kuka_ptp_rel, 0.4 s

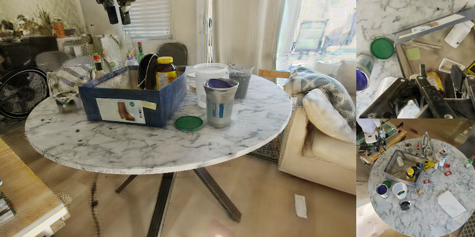R joints -5 -19 -26 -137 -1 125 -32, 412 -226 292, 12 6 -99, -4 100 6, 41. Camera 92 -646 280, 69 56 -46, 61 -79 -5

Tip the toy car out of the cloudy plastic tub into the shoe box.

PTP_REL {A1 1.67, A2 5.53, A3 -2.80, A4 1.60, A5 7.60, A6 8.60, A7 -5.05}
GRIP(40.5)
